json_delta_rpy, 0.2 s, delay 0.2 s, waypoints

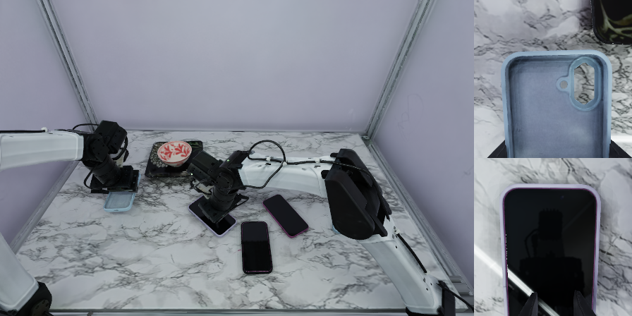R 299 51 26, 27 20 -94, 71 -70 5, 29. L 359 330 61, 33 1 -95, 5 -100 1, 75. Camera -180 -1 645, 76 -1 -65, 0 -100 1

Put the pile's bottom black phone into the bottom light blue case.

{"right": {"position": {"x": -6.3, "y": -20.4, "z": 51.1}, "rotation": {"roll": 5.2, "pitch": -3.4, "yaw": -0.2}, "grip": 0.34}, "left": {"position": {"x": -36.0, "y": -36.0, "z": -3.6}, "rotation": {"roll": 0.7, "pitch": -0.5, "yaw": 11.3}, "grip": 0.69}}
